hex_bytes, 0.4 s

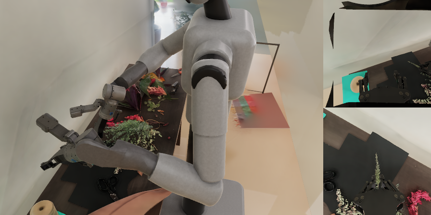R -295 771 740, -42 89 -15, -33 0 94, 14. L -353 618 518, -70 60 39, 48 -1 88, 72. Camera 848, 0 62 78, 100 0 0

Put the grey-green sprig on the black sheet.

7AC77D96F8157FF7C6E0B800800800800800800000
